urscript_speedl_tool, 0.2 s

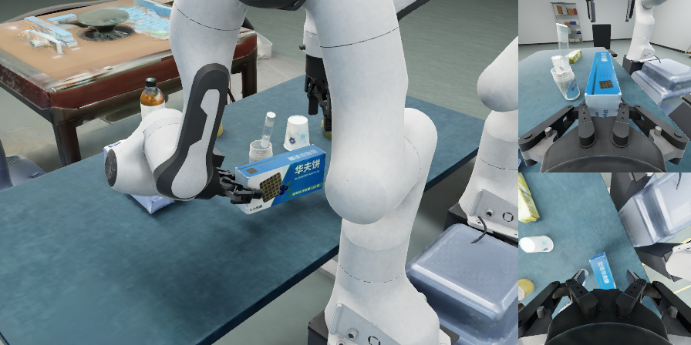R 133 536 1108, 0 100 0, 27 0 -96, 85. L -20 662 1032, 76 44 48, 53 1 -85, 44. Camera 758, 0 52 86, 100 0 0

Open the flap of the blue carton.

speedl(in_tool([0.000, 0.000, 0.000, 0.00, 0.00, 0.00]), a=5) # right
rq_move(0) # right
speedl(in_tool([0.038, 0.000, -0.019, 0.01, -0.01, -0.01]), a=5) # left
rq_move(242) # left
